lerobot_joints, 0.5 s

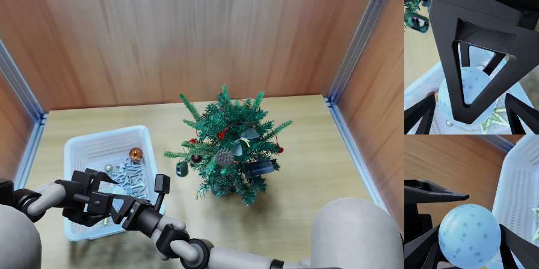R joints -4 27 -68 -104 72 -16 -3, 335 178 205, 57 82 -6, 34 -30 -89, 58. L joints -47 81 -79 -112 -9 -17 -17, 333 191 212, 29 -58 -76, -85 22 -49, 74. Camera -17 -12 882, 63 -3 -78, -3 -100 1
{"right_j1.pos": -4.2, "right_j2.pos": 27.3, "right_j3.pos": -68.3, "right_j4.pos": -103.8, "right_j5.pos": 72.3, "right_j6.pos": -16.4, "right_j7.pos": -3.0, "right_grip.pos": 64, "left_j1.pos": -46.5, "left_j2.pos": 80.6, "left_j3.pos": -79.0, "left_j4.pos": -112.4, "left_j5.pos": -9.4, "left_j6.pos": -16.5, "left_j7.pos": -17.1, "left_grip.pos": 82}

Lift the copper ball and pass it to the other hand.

{"right_j1.pos": -13.4, "right_j2.pos": 38.5, "right_j3.pos": -74.1, "right_j4.pos": -112.1, "right_j5.pos": 54.9, "right_j6.pos": -17.6, "right_j7.pos": -2.6, "right_grip.pos": 53, "left_j1.pos": -44.4, "left_j2.pos": 70.5, "left_j3.pos": -72.9, "left_j4.pos": -104.3, "left_j5.pos": 4.7, "left_j6.pos": -2.5, "left_j7.pos": -19.8, "left_grip.pos": 65}
